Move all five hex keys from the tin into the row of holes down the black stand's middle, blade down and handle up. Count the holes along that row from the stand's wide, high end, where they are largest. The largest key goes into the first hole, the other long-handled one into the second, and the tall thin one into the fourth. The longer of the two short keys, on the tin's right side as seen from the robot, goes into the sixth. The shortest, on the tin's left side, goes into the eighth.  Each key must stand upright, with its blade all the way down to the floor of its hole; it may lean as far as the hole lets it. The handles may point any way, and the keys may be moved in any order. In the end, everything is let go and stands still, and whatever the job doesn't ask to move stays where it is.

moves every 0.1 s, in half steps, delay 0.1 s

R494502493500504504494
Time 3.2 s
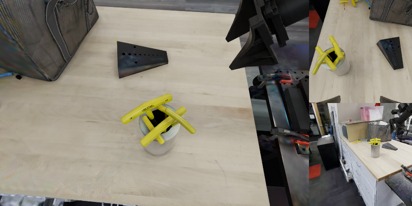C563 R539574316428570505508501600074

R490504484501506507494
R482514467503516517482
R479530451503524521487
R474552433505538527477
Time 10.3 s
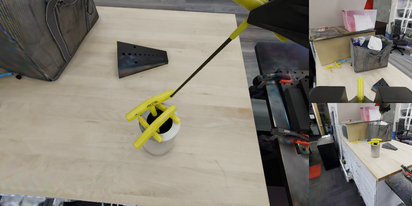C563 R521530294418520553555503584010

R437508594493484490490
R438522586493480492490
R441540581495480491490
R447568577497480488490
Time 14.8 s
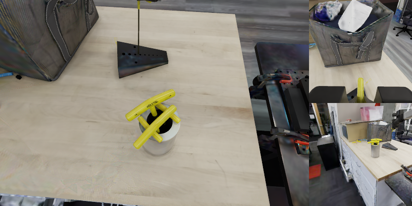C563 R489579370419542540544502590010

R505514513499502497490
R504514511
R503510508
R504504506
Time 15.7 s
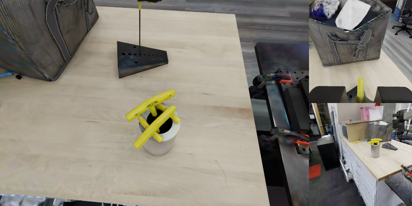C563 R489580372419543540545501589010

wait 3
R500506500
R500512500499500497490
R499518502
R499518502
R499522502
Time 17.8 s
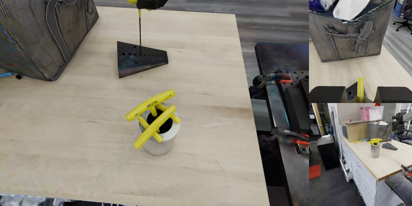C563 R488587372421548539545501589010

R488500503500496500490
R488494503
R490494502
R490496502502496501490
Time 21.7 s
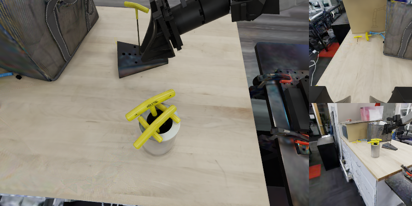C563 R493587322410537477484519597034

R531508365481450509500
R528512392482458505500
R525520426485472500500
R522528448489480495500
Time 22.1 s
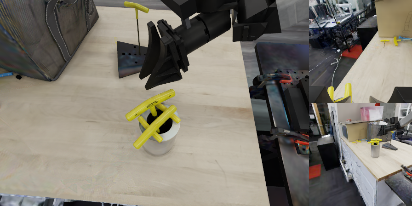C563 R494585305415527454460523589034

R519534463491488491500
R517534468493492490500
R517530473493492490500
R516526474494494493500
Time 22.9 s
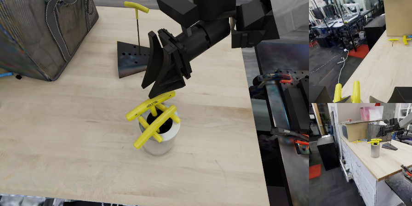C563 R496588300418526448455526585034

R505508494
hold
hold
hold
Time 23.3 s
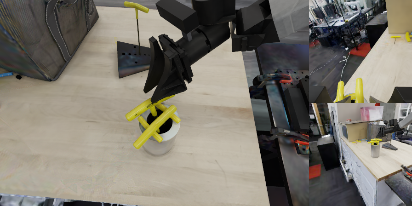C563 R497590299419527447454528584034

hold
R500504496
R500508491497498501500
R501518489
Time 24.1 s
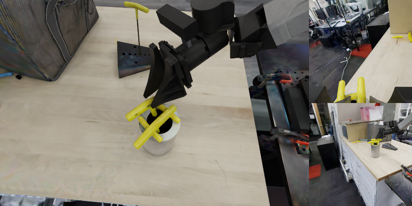C563 R497592297420525446453529584034

R497514497
R497516497
R497518497
R498516499
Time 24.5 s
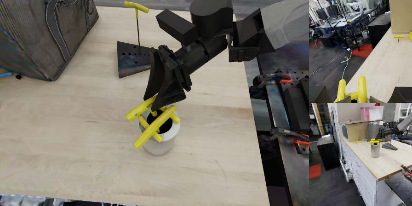C563 R497594296420525445452529583034

R499510502
R498504504
R496502505
R496502505
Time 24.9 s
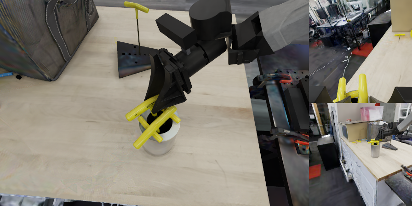C563 R498595295420525445452529583034

R496502505
R496502505
R497502503
hold
hold
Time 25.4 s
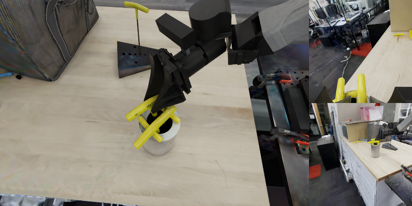C563 R497596296420526446453529584034

hold
hold
R500498500499500502465
R500498500499500502465
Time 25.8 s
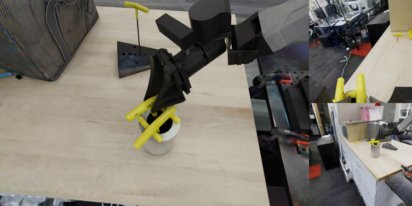C563 R497596296419525447454529584020

R502500501500500500480
R503500499500500500485
R503500499500500500485
R503500499500500500485
R502494501
R499488502
R496470505
R492450507501502498490
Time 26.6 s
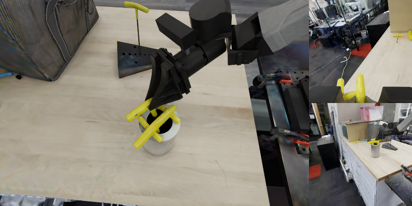C563 R497596296419525447454529584015

R483414512503510499490
R477378516504514502490
R469336523507524508490
R460296530510530518490
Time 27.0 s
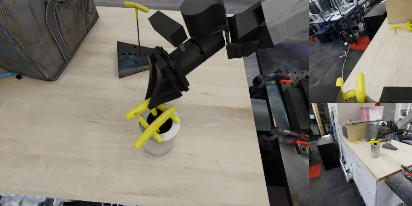C563 R497595297421536450461534586015

R457266531512536526490
R459252532513538530490
R466260535515542529490
R474272537516544527490
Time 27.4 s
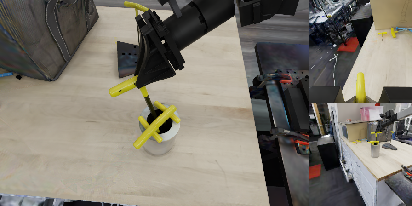C563 R491574300416541465476528593015

R483300547518548528490
R485326557520552529490
R492382580520560523490
R495422597522568519490
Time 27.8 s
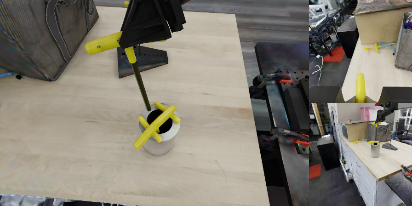C563 R487550305407537491497516599015

R496462615518572517490
R496480624518574517490
R495510634516576514490
R495536645514576509490
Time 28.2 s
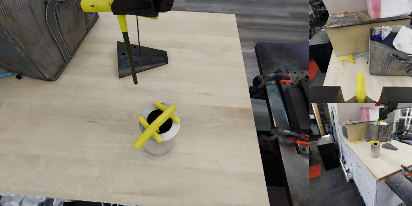C563 R484549320408529525529507596015

R490550650512576508490
R492558657511578505490
R495556654511576505490
R495546645510572507490
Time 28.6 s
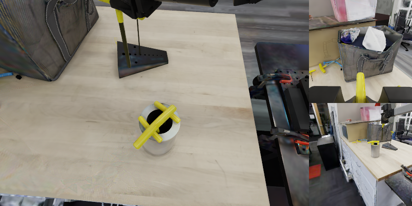C563 R479563340422525558560501580015

R492528628508560510490
R486506617509550515490
R481482599507538519490
R478472587506528520490
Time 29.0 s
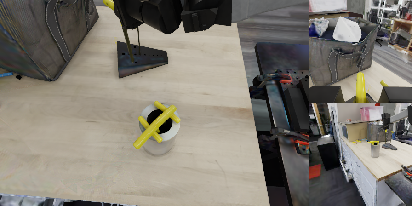C563 R476577354438525575576496564015

R479470570505520518490
R481472560504514515490
R485468546502510514490
R489462539502508514490
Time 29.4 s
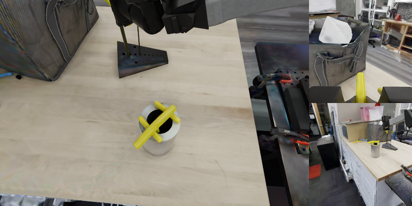C563 R473581363444522580582497558015

R492452532502506514490
R495446526504506515490
R496444522504504515490
R496446522502504514490
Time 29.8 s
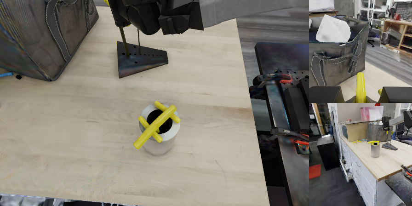C563 R472582365445522580582498557015

R499450522503504512490
R499450522503504512490
R500456520502504510490
R500464513501504507490
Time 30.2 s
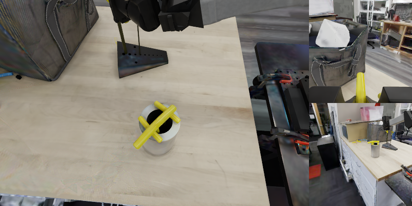C563 R472580366445520581583500556015

R500478504
R501494498
R502504496
R501504498
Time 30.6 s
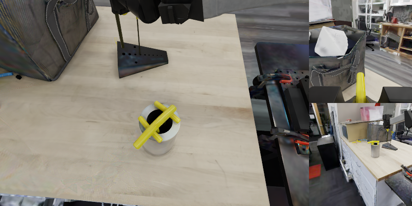C563 R471576368446518582584502555015

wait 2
R499510502
R498516504497500501490
R498518504
R497524505495500502490
R498530510493500501490
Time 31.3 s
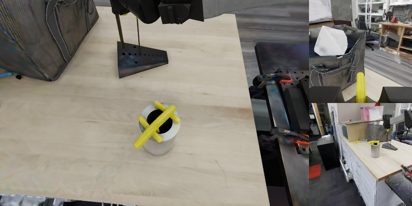C563 R472576368446518582584502555015

R497534512493500501490
R498534510494500499490
R496538509495498497490
R495538506493498497490
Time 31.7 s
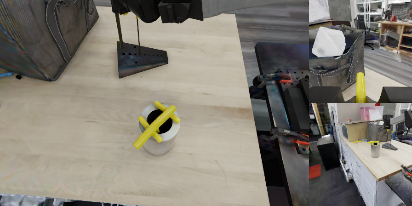C563 R472577369447518583584505553015

R496534505495496496490
R496530505495496497490
R495522502
R495520502
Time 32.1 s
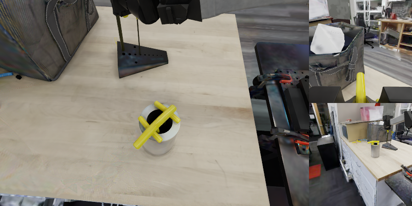C563 R472579369447520582584505553015

R497520503
R497520503
R497520501
R497518501
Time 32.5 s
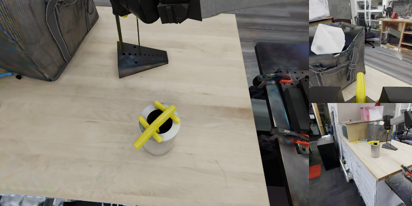C563 R471579370446521581584507554015

R500516500
R501510498
R503506499
R503504499
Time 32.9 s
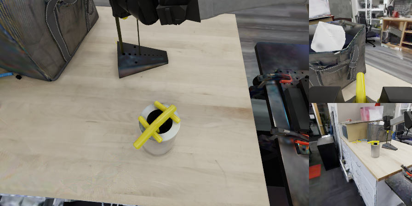C563 R471581370445522581584506555015

R503504499
R502504501
R502504501
R502504501
R502504501
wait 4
R501504503501502498490
R501510503
R501514503
R500520504500502496490
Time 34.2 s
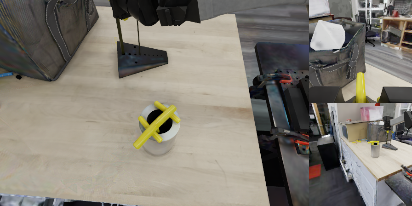C563 R471582370446522581584506555015

R498524504
R498520504
R498518504502502496490
R498518504
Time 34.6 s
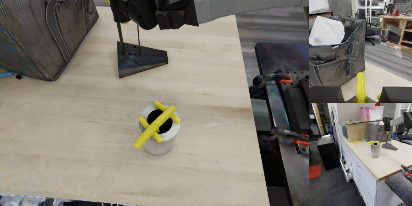C563 R471585370446524581584505554015

R499516502502502496490
R501512503
R501506503
hold
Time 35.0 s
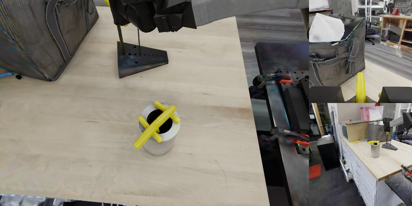C563 R471587370446524581584504554015

hold
R498506499
R495510496503500497490
R494510493
R495510491
R493508490
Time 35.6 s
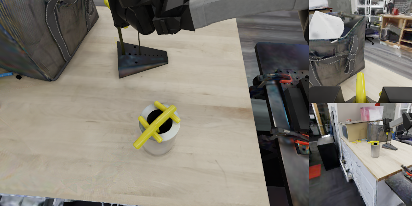C563 R470589370447524581584503554015

R493510490503500497490
R492514490506500496490
R492516490506500496490
R491512487506500496490
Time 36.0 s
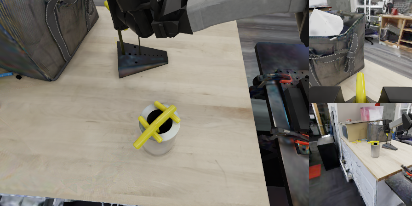C563 R470592370448524582584503553015

R491506485505498498490
R491500485
R493500486
R494500484
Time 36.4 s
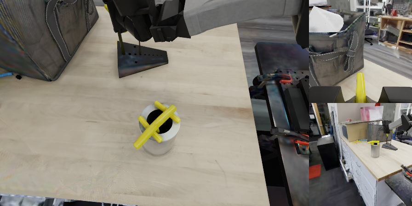C563 R470593371448523582585501553015

R494500484
R494500484
R494500484
R495500487
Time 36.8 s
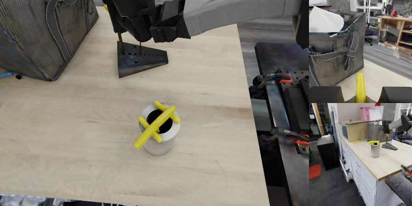C563 R470593370448522583585500553015

R494500489
R495500491
R496500494
R496500494
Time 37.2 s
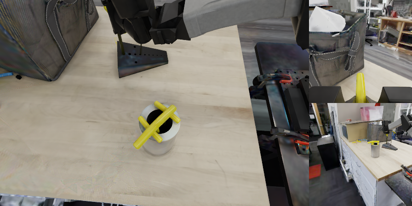C563 R469593369448522582585500553015

R496500494
R496500494
R497500497
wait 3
R498500499500500500514
R498500499500500500511
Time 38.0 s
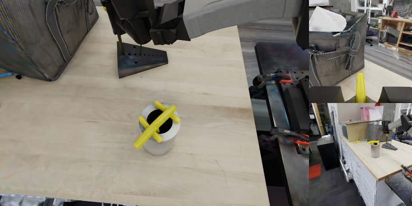C563 R469593369448522582584499554015

R498500499500500500511
hold
R501500507
R503500508
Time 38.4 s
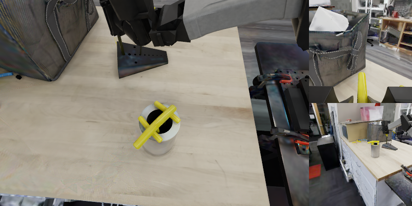C563 R469593368447522582584500554025

R503500508
R502494505
R504490502
R507476494
R511460490
R517444473500492500500
R523426455501486503500
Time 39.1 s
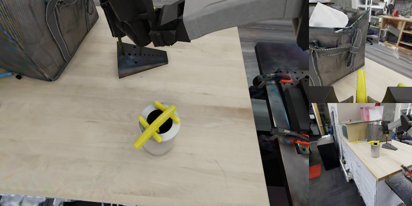C563 R470595367448525582584497555025

R532420431499470502500
R537416416499460502500
R537430400498446499505
R539448392500436496505
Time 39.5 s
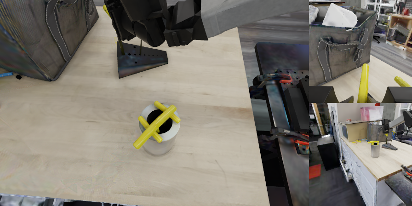C563 R474590358438527573576498565026

R541468387500428491500
R541480382501424489500
R541482378501422489500
R542478376502420492500
